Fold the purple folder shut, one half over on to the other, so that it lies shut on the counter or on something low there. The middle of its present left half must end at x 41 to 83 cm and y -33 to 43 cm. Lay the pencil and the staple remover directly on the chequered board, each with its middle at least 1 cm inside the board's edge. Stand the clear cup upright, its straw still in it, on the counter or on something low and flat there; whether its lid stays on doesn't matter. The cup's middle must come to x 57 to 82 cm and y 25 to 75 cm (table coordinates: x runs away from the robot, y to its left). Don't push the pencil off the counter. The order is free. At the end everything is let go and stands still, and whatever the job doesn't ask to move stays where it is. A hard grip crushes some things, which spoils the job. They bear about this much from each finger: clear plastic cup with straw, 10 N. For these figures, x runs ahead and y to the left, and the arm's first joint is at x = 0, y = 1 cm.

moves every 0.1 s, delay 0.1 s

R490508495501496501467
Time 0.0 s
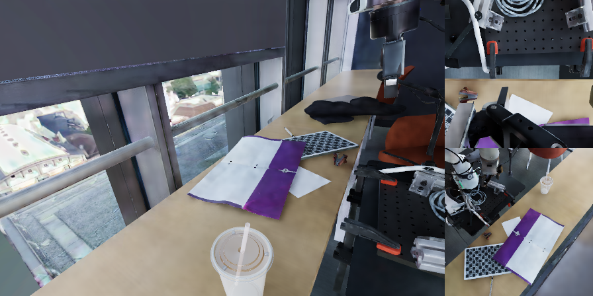C525 R586533367514599493442503419085e669429305

R480516491503491502467
R470524486504487503469
R465529483505484503480
R463531483505483503490
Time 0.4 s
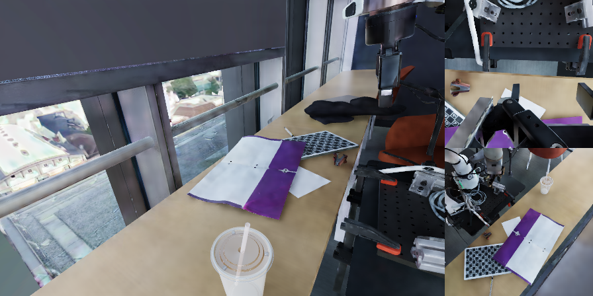C525 R579538363512599498450504414052e667428307

R474522489503487502500
R474522491503487502500
R471523492504486503500
R466526489505484504500
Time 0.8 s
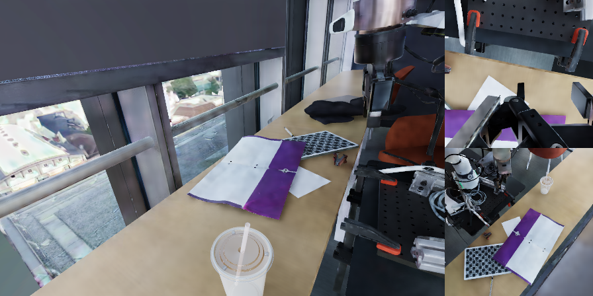C525 R572545359510600502460505408052e662427310

R474521491504487502500
R473523490504487502500
R470524490505486503500
R465527488505484504500
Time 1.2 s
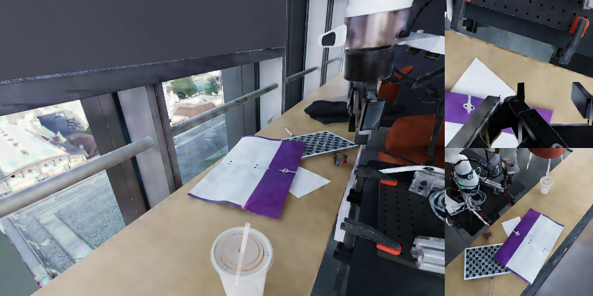C525 R563551355506600507472508404052e655426313

R473522490504487502500
R472523489504487502500
R468523489504486503500
R462525487505484504500
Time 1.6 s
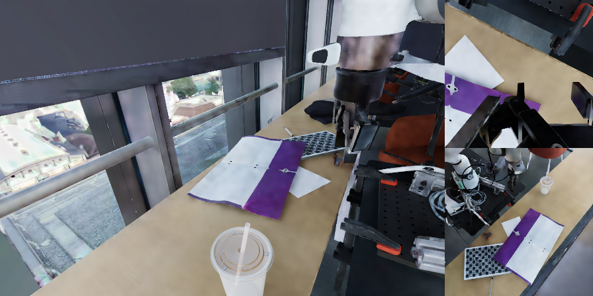C525 R556558351502599512485512402052e647425316

R469520489503488503500
R466522488503489502500
R463523488504488503500
R457526486505486504500
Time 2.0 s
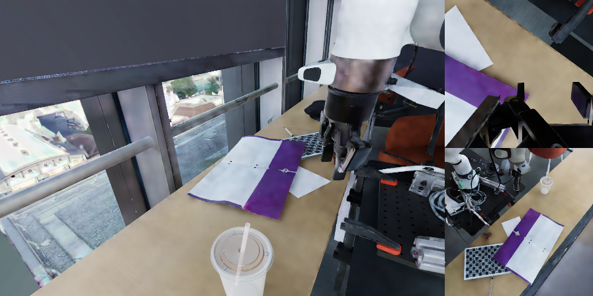C525 R548565347497599516500516401052e639426319

R465521488503490503500
R464523487499489505500
R461524487496486509500
R461524487492484512500
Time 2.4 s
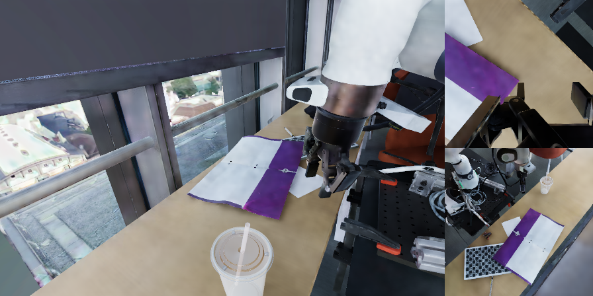C525 R539571343491598518512519402052e629429324

R463525488489483514500
R466525491488482514500
R467524491487482515500
R469524488486482515500
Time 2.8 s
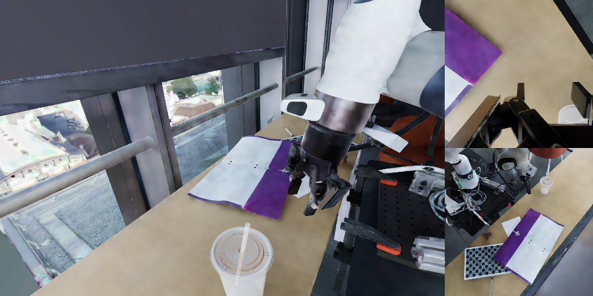C525 R530578338475597505527512404052e620433331

R469523486486482516500
R468523485485482517500
R467524484485482518500
R467523482485482517500
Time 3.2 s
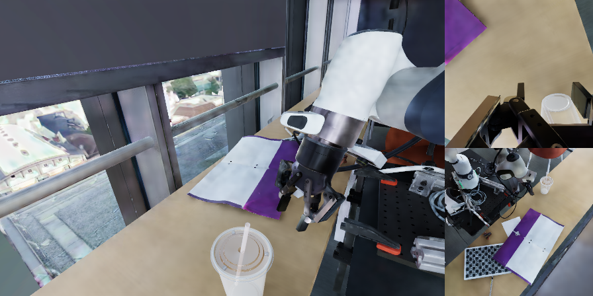C525 R523585333462591485544504410052e613443350

R468522483485484516500
R471517485487487514500
R472513488489489513500
R475509490491491512500
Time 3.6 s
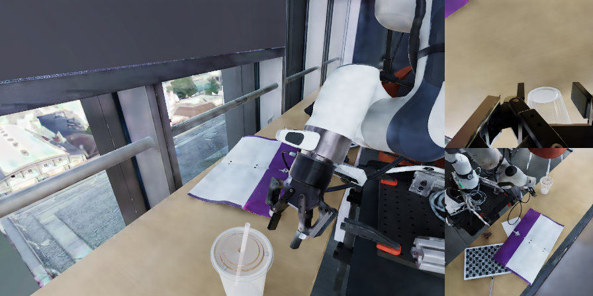C525 R519591329456584470556499417052e611455367

R478506491493492511500
R481504493494493510500
R483504494495494509500
R485503495495494508500
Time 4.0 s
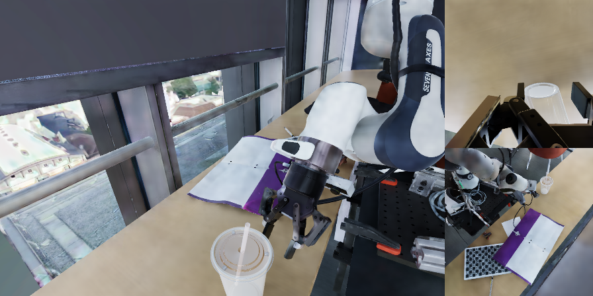C525 R515594326452578461562498421052e612467378

R486504496495494508500
R487503497496495507500
R490503499498496504500
R492502500499497503500
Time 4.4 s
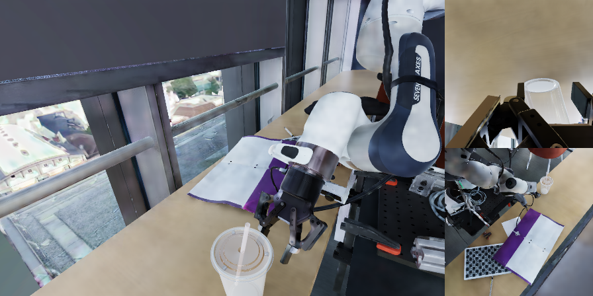C525 R513596325449573455565498424052e614475384

R494500501500497501500
R495499501501497501500
R496499502
R497499503
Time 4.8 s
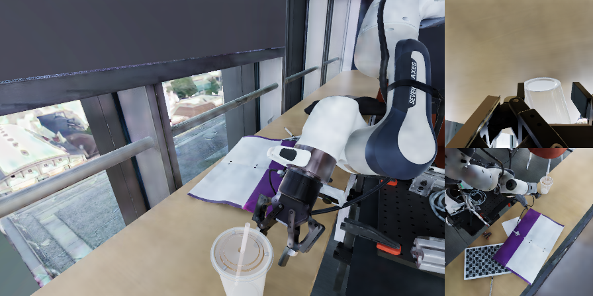C525 R511596324448572454565498424052e615478386

R498499503
R499500502
hold
hold
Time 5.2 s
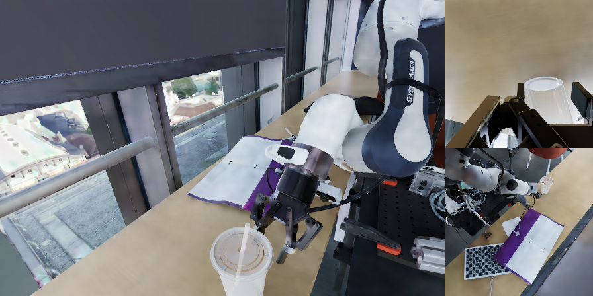C525 R511596325449572454567500425052e616478386

hold
hold
hold
hold
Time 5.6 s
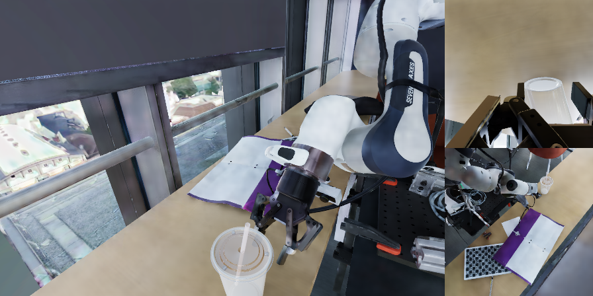C525 R511596325449572453567499426052e615479386

hold
R496506494
R492513487
R488519481
R484523477
R482518480
R482512484499503501500
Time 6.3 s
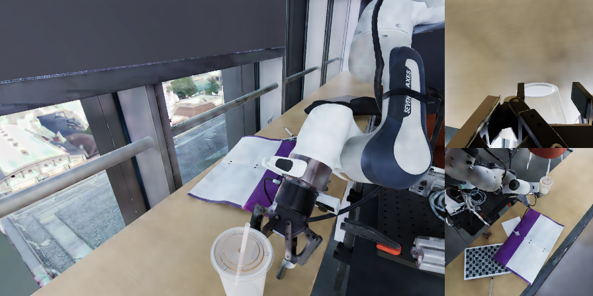C525 R509600319451573452569499428052e610481384

R482506490499504501500
R482503494499505501500
R478501496500505501500
R474501495500504500500
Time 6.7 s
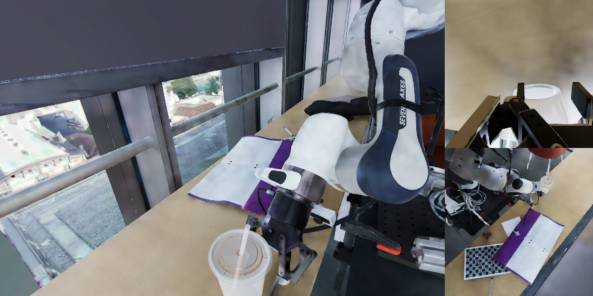C525 R505603315451572452569499428052e603483381

R465501493500504500500
R460502492499504500500
R456503491499503499500
R454503490499503499500
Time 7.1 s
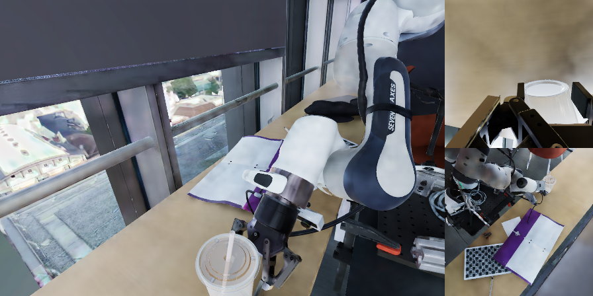C525 R496602313449572453569501427052e599485377

R453503490499503499500
R453504490499503499500
R453504489498503499500
R452504489498503499500
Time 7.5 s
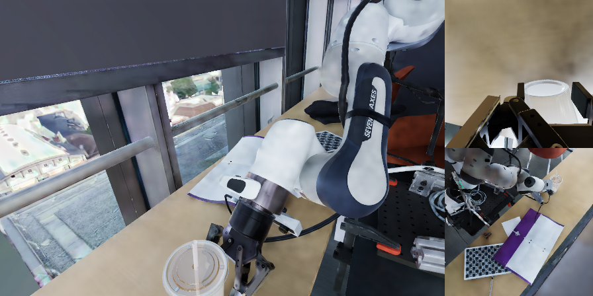C525 R484602310449572453569501427052e593489374

R452504489498503499500
R452504488499503499500
R452504488499503499500
R451504487
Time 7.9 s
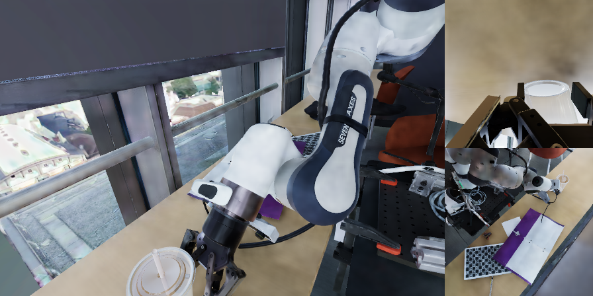C525 R472602308449572453568501427052e589495370

R455504488
R459504489
R466504491
R472504492
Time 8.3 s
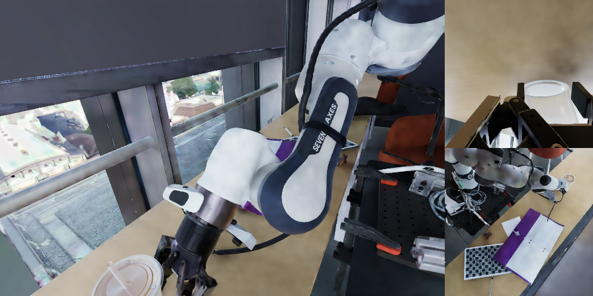C525 R460602305449573454567500426052e584500365

R485502498
R497499503
R509493509
R517488514
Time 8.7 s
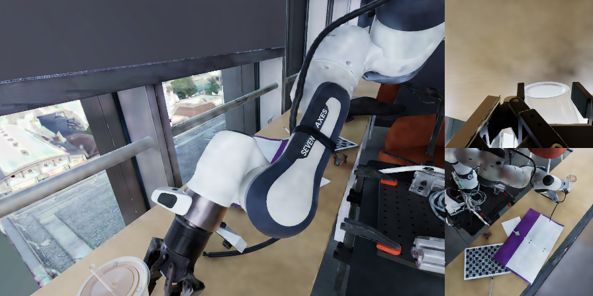C525 R456603305448572454566500425052e583502364

R525476516
R531465518
R531462516
R530464512
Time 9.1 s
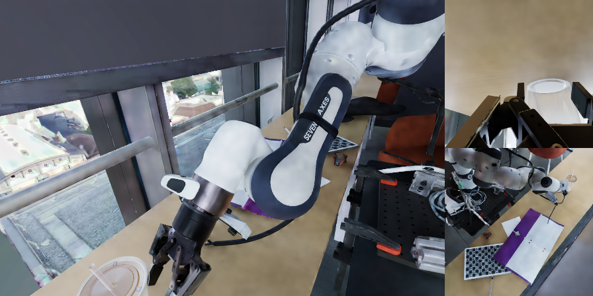C525 R460598311447571453566499425052e587500369

R524476505502498498500
R519487499502498498500
R515494496
R512498495
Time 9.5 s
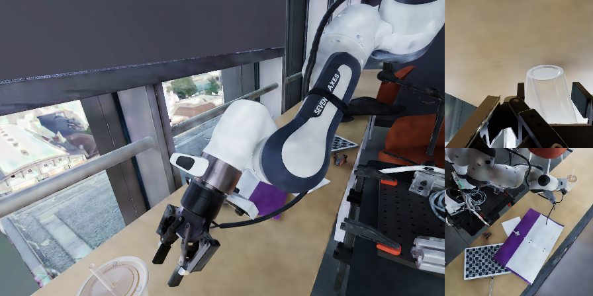C525 R464591314447571453566500425052e591493373

R510498496
R509498497
R507497499
R505498501
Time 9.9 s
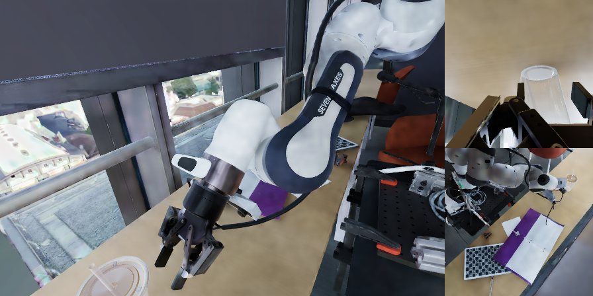C525 R465591313448571453567499426052e592492373

R503499503
R502500502
R500501501
hold
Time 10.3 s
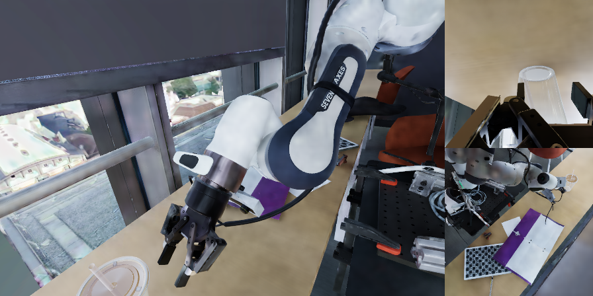C525 R467590313449573454567499426052e592489372

R498501499
R497501498
R497501498
R497501498
R497500499
R497500500
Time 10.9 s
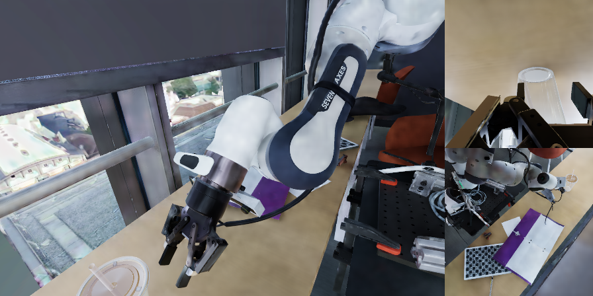C525 R467590313450573454567499426052e592489372

R497500500
R497500500
R497500500
R497500500
R497500500
R498501500
R498501500
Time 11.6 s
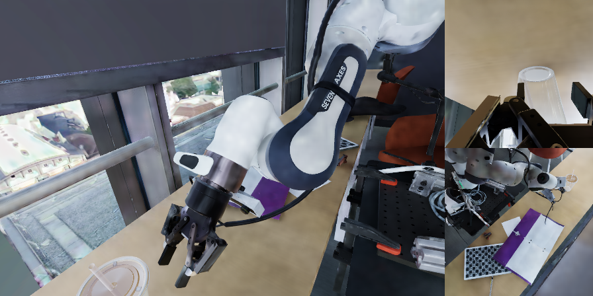C525 R467590313449573454567499426052e592489372

hold
hold
hold
hold
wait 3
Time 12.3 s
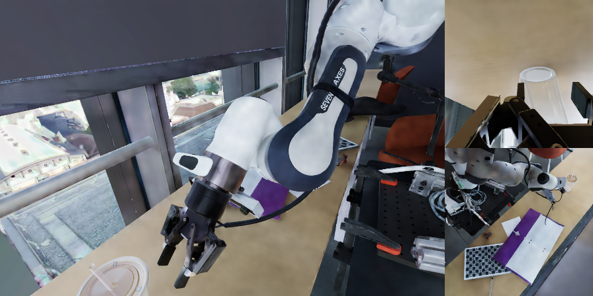C525 R466590313449573454567499425052e591490372

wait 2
R502498505502503498474
R504496510505506496474
R507495518509511493477
R511491525514514490487
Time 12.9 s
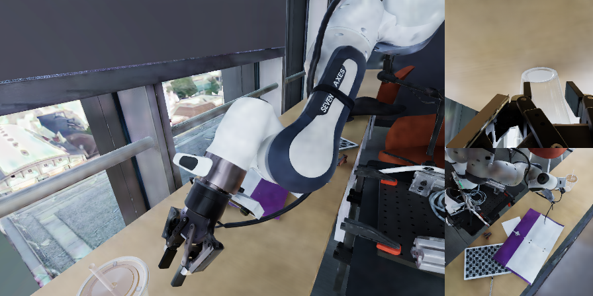C525 R466591315448574457563499422029e590486368

R515486530517517487500
R518480534518519486500
R521476537519520486500
R524477539518520486500
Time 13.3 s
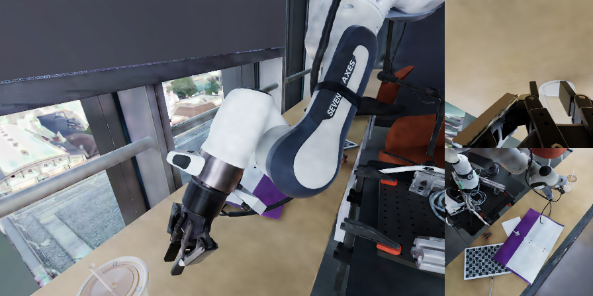C525 R466591320451583474552504415026e586475356

R528482539518521485500
R531487540517521484500
R532491539516522484500
R532494538515522484500
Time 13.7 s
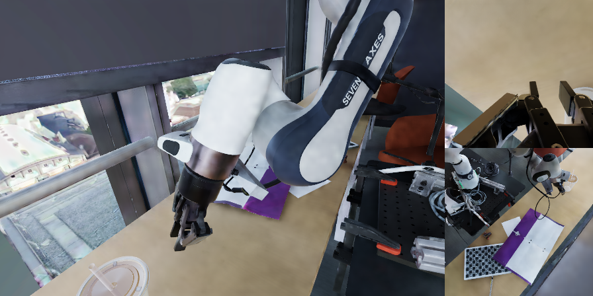C525 R468586329457590498536515408026e586462338

R531497538515522484500
R529498539516521484500
R526500541517522487500
R524501543517523489500
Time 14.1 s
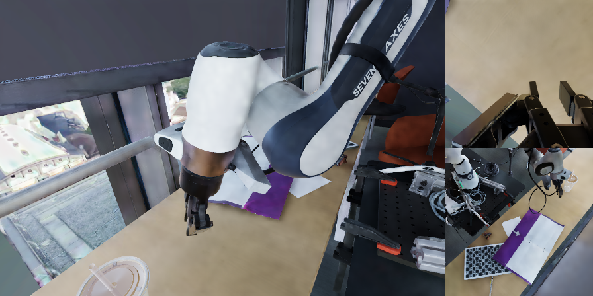C525 R474584339473594520518526405026e586457326

R524503544518523492500
R523506544518523493500
R522510544518523494500
R520514544518524494500
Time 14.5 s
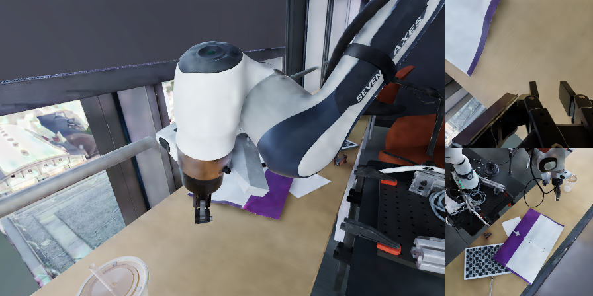C525 R479584347483591538502538408026e586458319

R519517545519524494500
R518518545519524494500
R518518545520523494500
R517517544519522495500
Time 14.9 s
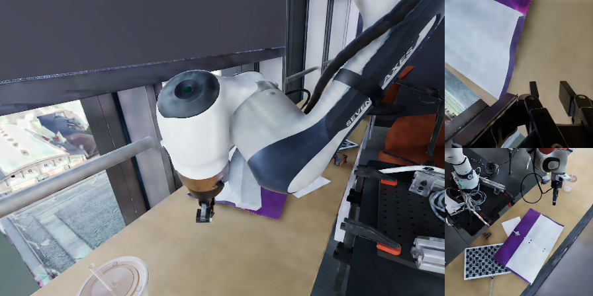C525 R483587357497584554484553417026e582463314

R513513536515517496500
R512512533514515496500
R512510530512514496500
R513509528511514495500
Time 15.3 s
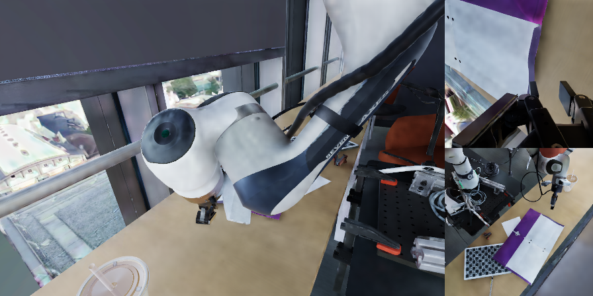C525 R486590364507576564473563428026e578471311

R513508525510512496500
R512510520507510496500
R512511517505508496500
R512512514504507496500
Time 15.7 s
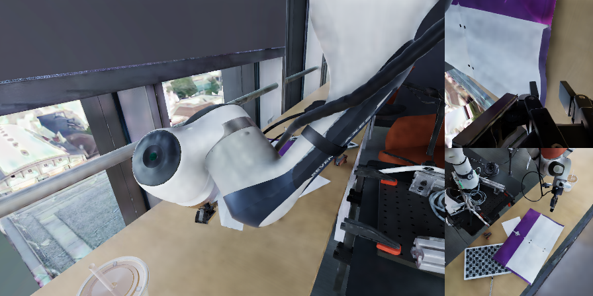C525 R486592368513571569468569435026e575476310

R513513514503506496500
R513513513502506496500
R513510513502506496500
R513507512502506497500
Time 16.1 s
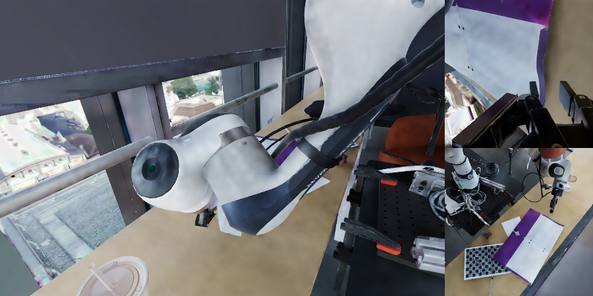C525 R486595369514570570468570436026e574479310

R513505512501506497500
R514503511501505497500
R514503511501505496500
R514503511501505496500
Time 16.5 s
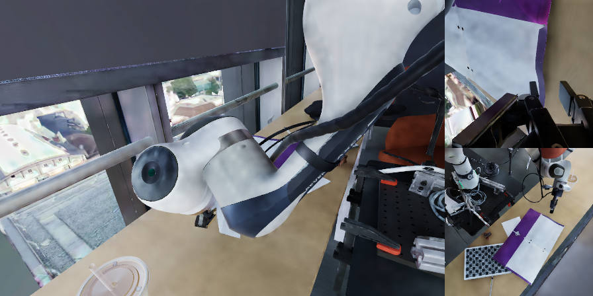C525 R486595369514570570467570437026e574480310

R511504509501504497500
R507504507500503498500
R503503504
hold
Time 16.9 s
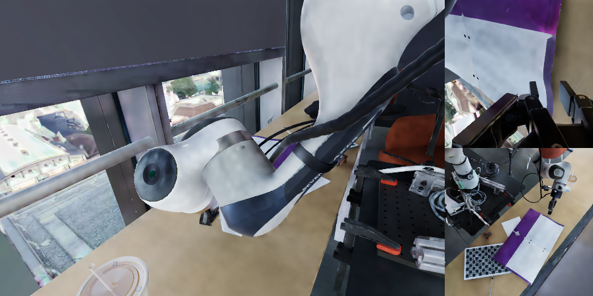C525 R489596372519568571466572439026e574481311

hold
R499499497
R500500497
R501500498
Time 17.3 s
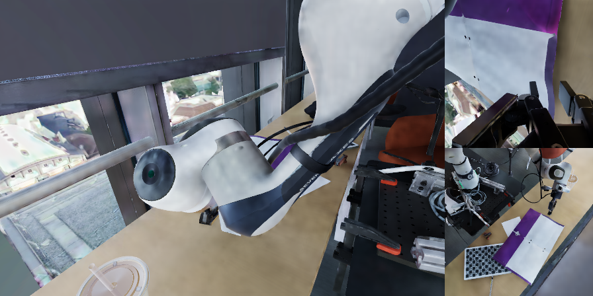C525 R489596372519568570466572440026e573481311

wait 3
R503502501
R504504502
R506506503
R507507504
R508509504
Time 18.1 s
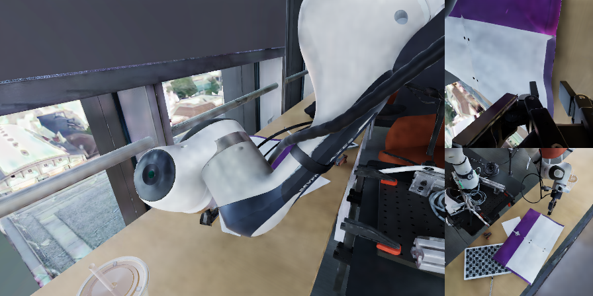C525 R490597372520568570466572439026e573482311

R507508504
R505509503
R504509502
R502510501
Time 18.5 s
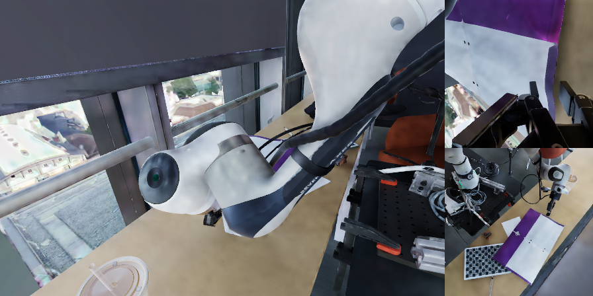C525 R492598373521568570467573440026e573482312

R501510501
R499511500500498502500
R498511500500498503500
R497512500500498503500
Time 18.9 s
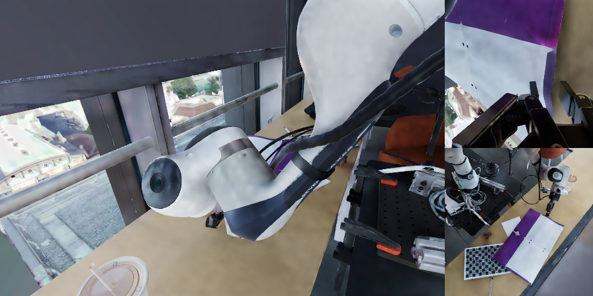C525 R493600373522568570468573440026e573483312

R497512501500498503500
R500500500500500500500
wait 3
R500501502500499502500
R500502505500499503500
R501502507500499503500
R502502510500498503500
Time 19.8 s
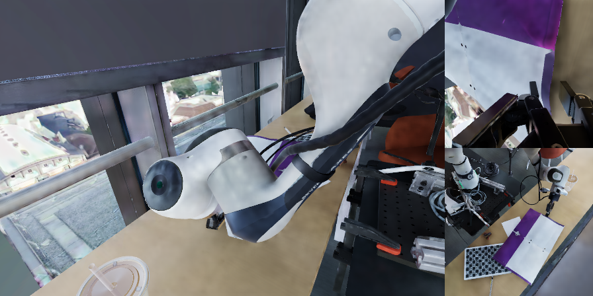C525 R493601374522568570468573440026e573483312

R502502508500498503500
R503502509500498503500
R504502509500498503500
R504502508500498503500
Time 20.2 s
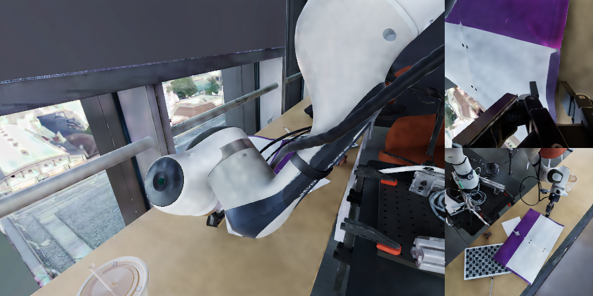C525 R493601376522568570467573440026e573483313

R504502506500498503500
R504502504500497503500
R503502503500497503500
R503502503500498503500
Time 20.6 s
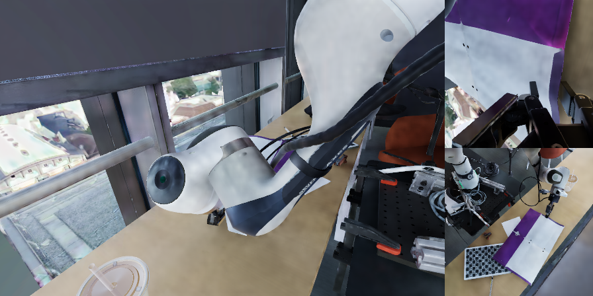C525 R493601377522568570467573440026e573483313

R504502503500498503500
R504502502
R504502501
R504502500
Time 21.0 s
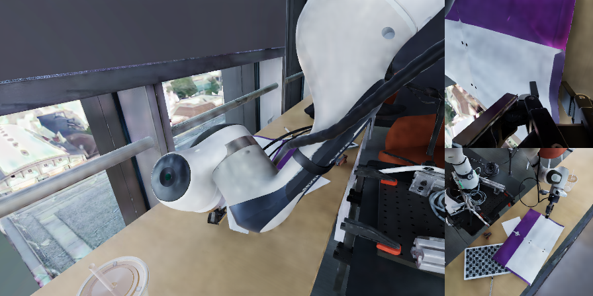C525 R493601377520568570467572439026e573482313

R504502499
R504502499
R503502499
R502502499
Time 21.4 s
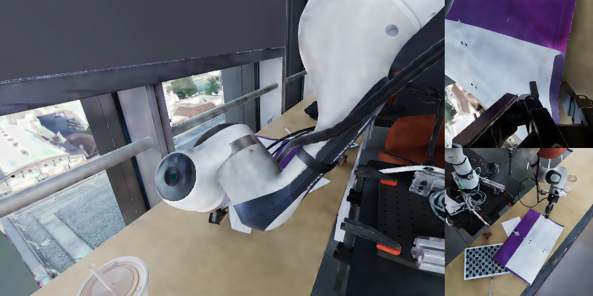C525 R494601377519568570466572439026e573481313

R502502499
R501502499
R501502499500500499474
R501502499499500499474
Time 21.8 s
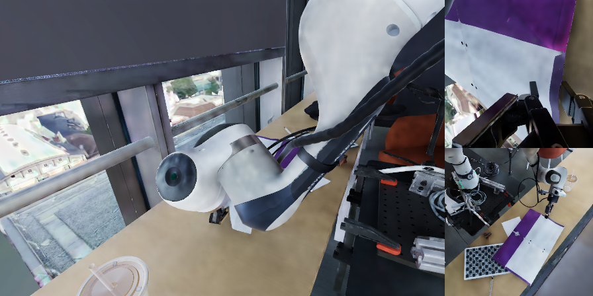C525 R494601377519568571466572439024e573481313

R501502499499500499476
R497499499500500500485
R496499499500500500485
R496499499500500500485
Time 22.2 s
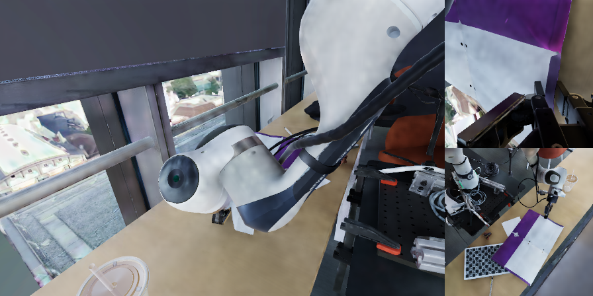C525 R495602378519568570467572439015e573481313

R496499499
R496499499
R496499499
R496499499
R497493499503500498490
R498487499507500496490
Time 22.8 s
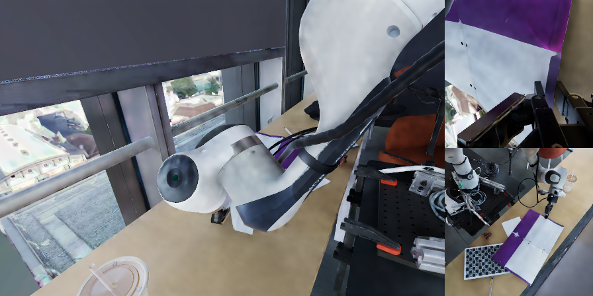C525 R494601377519568571467572439015e573481312

R499477499514500492490
R499469499519500489490
R501454507517499491487
R503442515512499494488
